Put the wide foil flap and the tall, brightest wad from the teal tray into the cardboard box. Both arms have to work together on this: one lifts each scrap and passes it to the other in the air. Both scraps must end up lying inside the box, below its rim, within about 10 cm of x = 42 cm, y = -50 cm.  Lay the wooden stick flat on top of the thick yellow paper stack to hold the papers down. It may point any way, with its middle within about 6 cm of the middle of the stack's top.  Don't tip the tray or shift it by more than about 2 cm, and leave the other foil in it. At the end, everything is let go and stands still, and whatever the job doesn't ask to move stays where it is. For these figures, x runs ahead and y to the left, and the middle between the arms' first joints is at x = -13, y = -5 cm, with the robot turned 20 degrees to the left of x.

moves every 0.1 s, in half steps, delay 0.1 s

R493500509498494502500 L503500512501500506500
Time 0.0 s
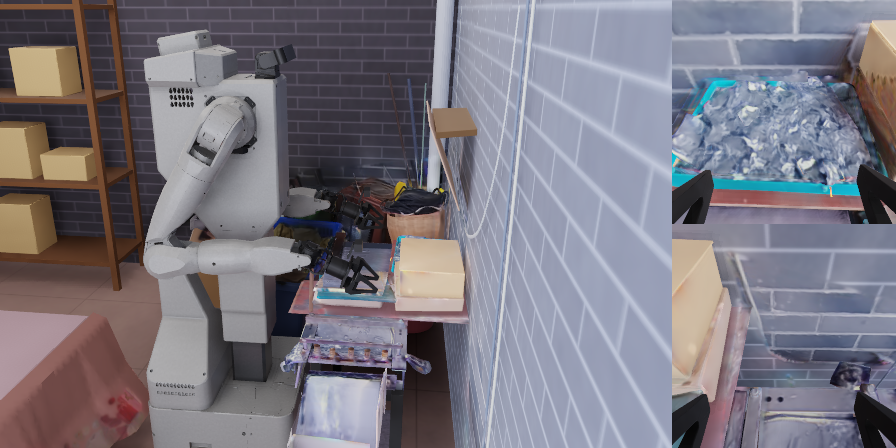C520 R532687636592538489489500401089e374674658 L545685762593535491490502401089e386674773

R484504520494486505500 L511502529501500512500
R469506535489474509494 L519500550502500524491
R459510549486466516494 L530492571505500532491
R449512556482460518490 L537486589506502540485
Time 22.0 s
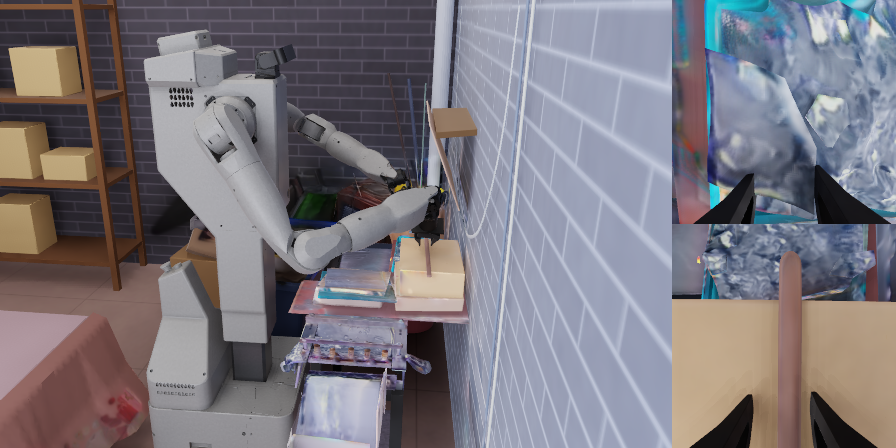C520 R575684708503587549600502490035e481660631 L577698782536592487482493402035e474619852

R501410456502504498500 L426450405453508497500
R465428433517512506506 L417474398452508499500
R431456417528520513506 L412484392452510501500
R399488400534524521509e380536406 L416478390450510499500
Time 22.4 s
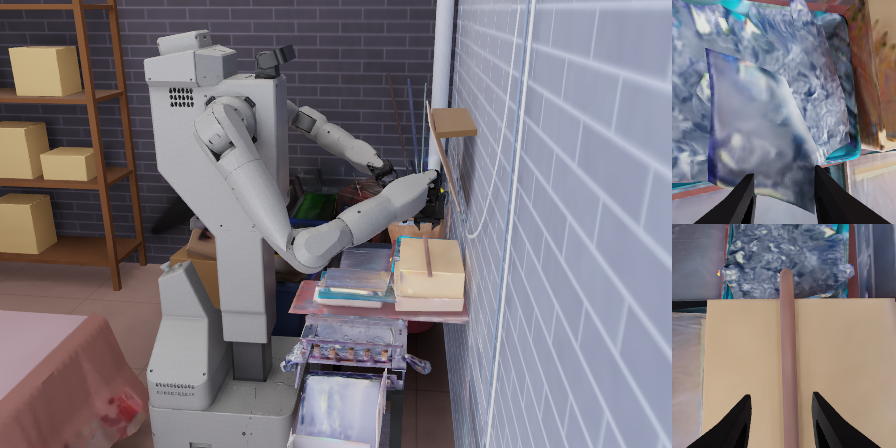C520 R575668702505585552599502488037e482657625 L566687766538584461477467408035e467613858

R378520394535524527506e353542405 L418476392450508499500
R376514390537526526508e339540418 L416478392450508499500
R382496386541530524506e330538435 L419478394450508499500
R373490399549532527508e319542459 L418478392450508501500
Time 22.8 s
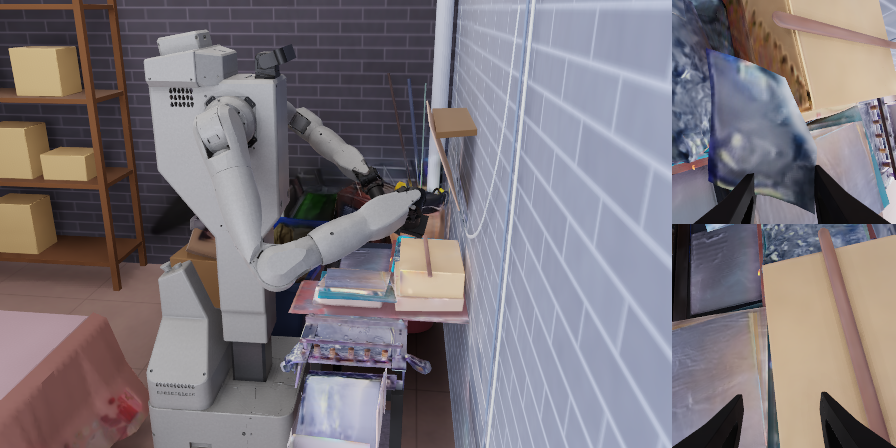C520 R556667683503571570595520475048e459664610 L549679741536559428470434431035e462616859

R365490403555536530505e303546478 L416478388450510501500e480564478
R372494425562542536505e298554515 L413474380448510499500e479580468
R372502447569546541500e294562550 L411472375443510498500e476592458
R380506472575548544500e293548542 L400474368440510500500e477602448
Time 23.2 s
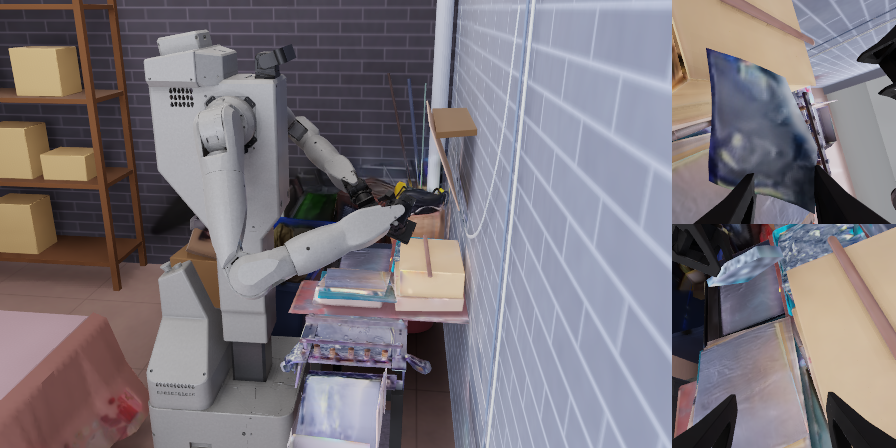C520 R546663675507557582589533469056e443669607 L537673722532532411466416457035e459625855

R389502491581552546500e292532530 L400478372444512502500
R394504503583554548500e291526540 L423478393454508501500
R399508511584554550500e291524562 L441478412462506500500
R403508516586556551505e292526592 L462482440472504499500
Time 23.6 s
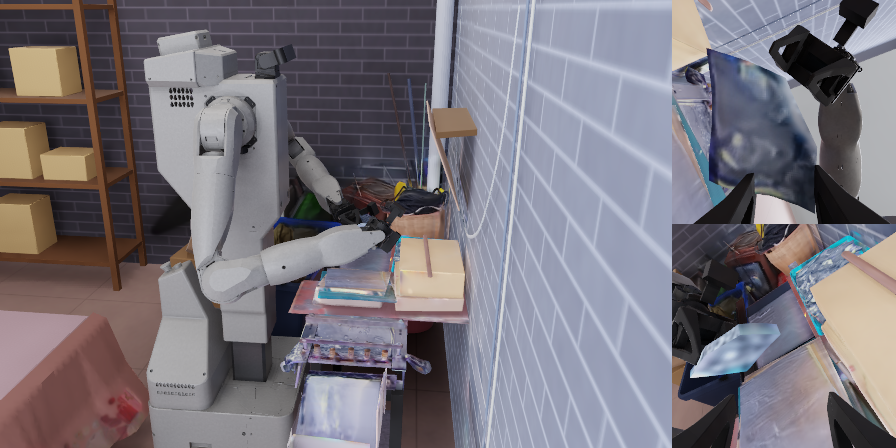C520 R536663675516534593578553468056e424673611 L518667698525497403464407493035e456642845

R406508524586556553505e294526626 L471492457480504500500e482548462
R411510529588556553505e297522654 L486500479492502501500e484528480
R413510531588554553500e301512676 L493504493
R419510529582552550500e315502674 L496504498
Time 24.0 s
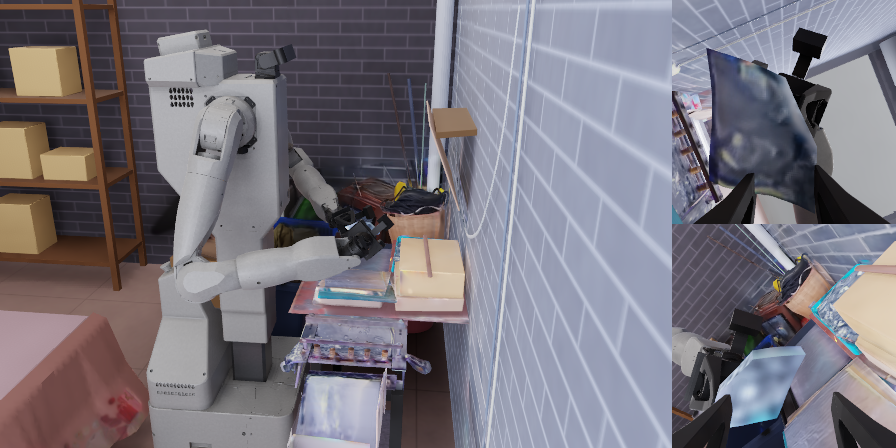C520 R528663678530508595563573474062e405677622 L515665691524485404463407505035e454650839

R426510526575548544500e332490664
R440510520562540538500e362482625
R453508513547530529500e392478586
R469508507528518519500e433482547
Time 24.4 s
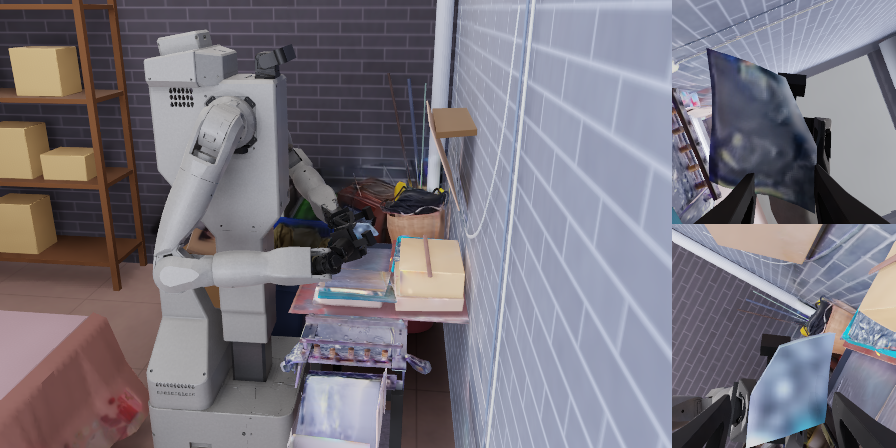C520 R519663682549485586543590491062e386677639 L514665691524485404464407505035e453651839

R484506504509506507500
R500504498
R507494493
R504498498
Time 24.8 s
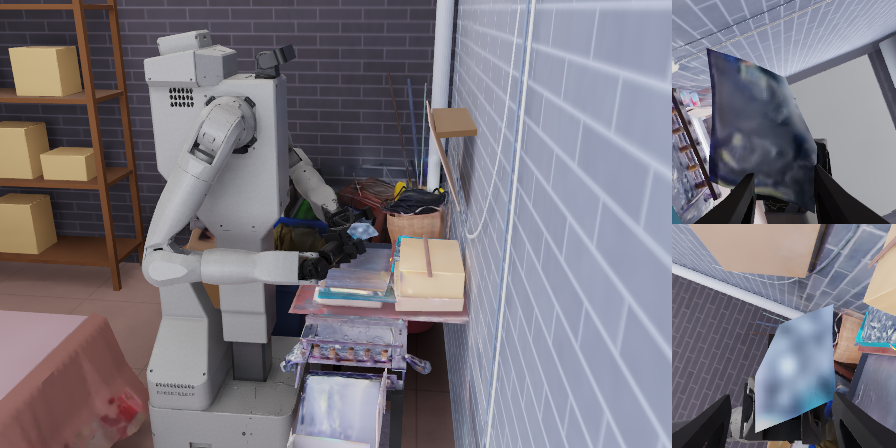C520 R515665683555481582537593498062e377675645 L514665691524485404464407505035e453651839

hold
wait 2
R507498509
R514494521
R524490534e523506471
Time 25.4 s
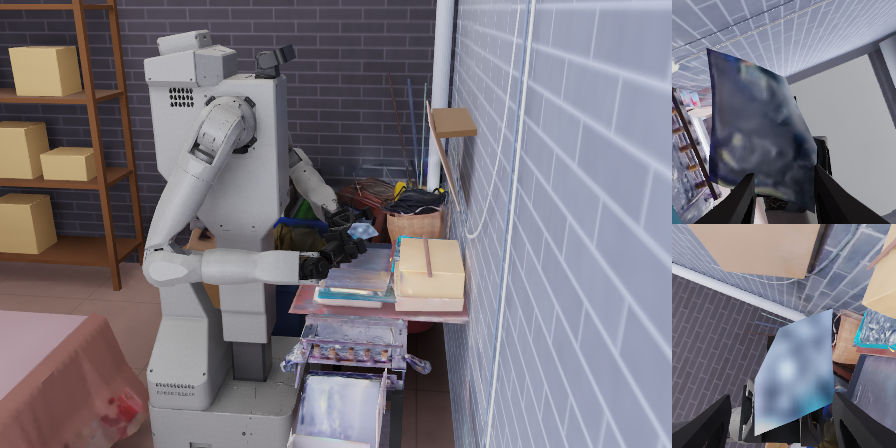C520 R516665683555482582537593496062e378675644 L514665691524485404464407505035e453651839

R530484541e530506461
R524488534500498498496
R524492516
R513494511500500500490e515500472
